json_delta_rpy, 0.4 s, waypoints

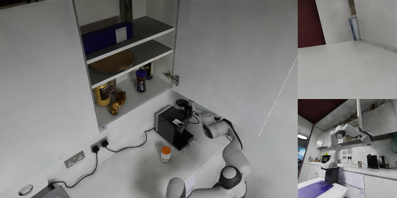R 236 -481 657, 10 21 97, 97 21 -15, 0. Camera -359 496 1584, 58 -49 -64, -65 -76 0

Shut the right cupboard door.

{"arm": {"position": {"x": -10.0, "y": 34.6, "z": 0.0}, "rotation": {"roll": 1.4, "pitch": -0.7, "yaw": 7.1}}}
